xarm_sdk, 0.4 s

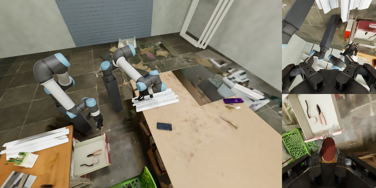R 561 -90 308, 38 -11 -92, -71 59 -37, 36. L 593 303 526, -61 -64 -46, 79 -53 -32, 85. Camera 1158 -75 1336, -50 41 -76, 63 78 0
right.set_servo_cartesian([560.7, -90.3, 308.0, -157.9, 8.4, -126.4])
right.set_gripper_position(362)
left.set_servo_cartesian([593.3, 302.8, 525.7, -145.5, 55.9, 85.9])
left.set_gripper_position(849)

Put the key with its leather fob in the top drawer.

right.set_servo_cartesian([592.9, -190.3, 218.4, -177.9, -28.1, -111.7])
right.set_gripper_position(4)
left.set_servo_cartesian([593.5, 303.0, 525.5, -145.5, 55.9, 85.9])
left.set_gripper_position(850)
